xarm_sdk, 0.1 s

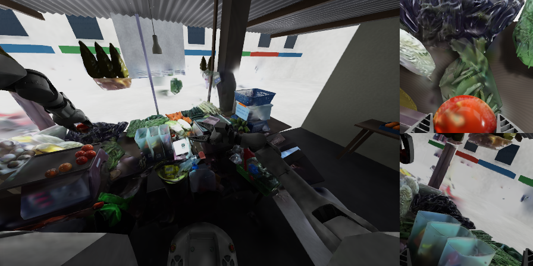R 461 55 371, 46 88 -9, 82 -39 41, 104. L 457 697 385, 48 38 -79, 62 -79 0, 57. Base. Camera -99 25 722, 83 0 -55, 0 -100 0
right.set_servo_cartesian([461.4, 55.1, 370.9, 102.2, -65.0, 141.1])
right.set_gripper_position(738)
left.set_servo_cartesian([457.1, 696.5, 385.5, 179.8, -37.9, 38.1])
left.set_gripper_position(402)
base.move(0.0, 0.0, 0.0)

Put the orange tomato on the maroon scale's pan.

right.set_servo_cartesian([461.6, 55.1, 370.8, 102.2, -64.9, 141.2])
right.set_gripper_position(744)
left.set_servo_cartesian([457.1, 696.3, 385.4, 179.8, -37.9, 38.2])
left.set_gripper_position(383)
base.move(-8.1, 5.4, 1.0)
